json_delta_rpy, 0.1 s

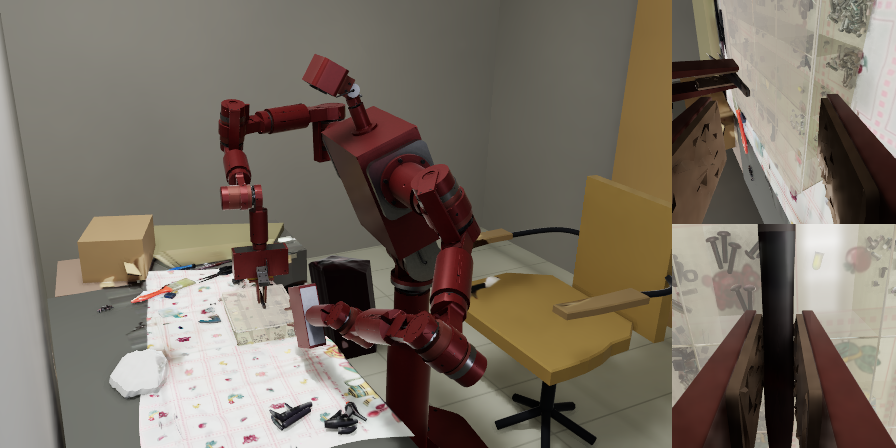R 424 -29 82, 0 0 -100, 100 -4 0, 9. L 383 133 101, 13 -89 -43, -5 43 -90, 30. Base. Camera 727 1545 869, -29 -89 -34, -95 31 0

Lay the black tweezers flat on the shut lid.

{"right": {"position": {"x": 0.2, "y": 1.8, "z": -0.3}, "rotation": {"roll": -0.3, "pitch": -0.1, "yaw": 0.5}, "grip": 0.04}}
